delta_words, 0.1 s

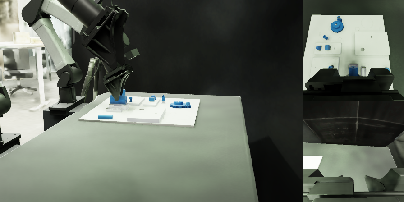R -80 96 809, 74 66 -12, -14 -1 -99, 73. L -125 280 1292, 48 87 -9, -19 0 -98, 29. Camera 333, 0 22 97, 100 0 0

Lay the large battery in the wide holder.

R right 0 tipaway 0 L left 2 down 6 away 1 tipaway 1 tipleft 2 close 29
